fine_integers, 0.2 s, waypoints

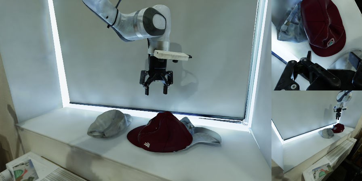R 627 -362 193, -7 6 -100, -61 79 9, 87. Camera 57 -441 339, 94 28 -21, 28 -96 -5
62690,-36178,19299,9963,-29240,-1186,8736

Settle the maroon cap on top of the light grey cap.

63133,-38404,18627,12131,-28456,-1677,8760
